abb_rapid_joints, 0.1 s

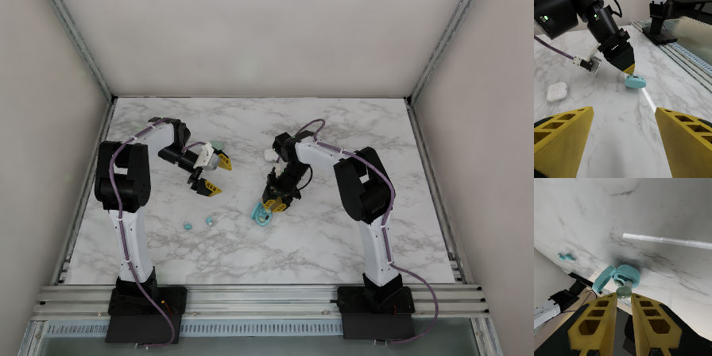R joints 32 124 89 -64 -38 28, 260 -22 46, -43 47 -77, -14 -88 -46, 19. L joints -6 123 87 -74 61 112, 322 113 109, -28 -85 -44, -95 31 0, 76. Camera -164 1 956, 50 -1 -86, -1 -100 1
T_ROB_R: MoveAbsJ [32.4,124.3,88.9,-64.5,-38.5,28.4], vmax, fine, tool0;
T_ROB_R: g_MoveTo 19.1;
T_ROB_L: MoveAbsJ [-6.4,122.8,87.3,-74.3,61.1,112.3], vmax, fine, tool0;
T_ROB_L: g_MoveTo 76.4;

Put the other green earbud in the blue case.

T_ROB_R: MoveAbsJ [32.4,124.3,88.1,-62.2,-37.6,28.6], vmax, fine, tool0;
T_ROB_R: g_MoveTo 31.7;
T_ROB_L: g_MoveTo 76.8;
